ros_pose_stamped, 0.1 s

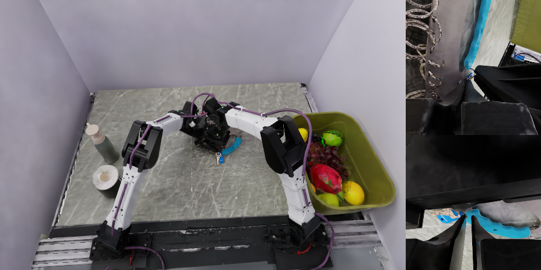R 368 -69 37, 10 21 -97, 89 -46 -1, 8. L 373 -51 25, -23 -84 -49, -16 -47 87, 2. Camera -141 19 881, 57 -2 -82, -6 -100 -2
right_pose: {position: {x: 0.3677, y: -0.0689, z: 0.0372}, orientation: {x: -0.849, y: -0.516, z: -0.097, w: 0.065}}
right_gripper: {position: 0.0081}
left_pose: {position: {x: 0.3730, y: -0.0506, z: 0.0245}, orientation: {x: 0.854, y: -0.129, z: -0.059, w: 0.500}}
left_gripper: {position: 0.0019}

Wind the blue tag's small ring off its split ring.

right_pose: {position: {x: 0.3669, y: -0.0678, z: 0.0342}, orientation: {x: -0.849, y: -0.516, z: -0.096, w: 0.070}}
right_gripper: {position: 0.0088}
left_pose: {position: {x: 0.3721, y: -0.0488, z: 0.0238}, orientation: {x: 0.855, y: -0.130, z: -0.060, w: 0.499}}
left_gripper: {position: 0.0000}
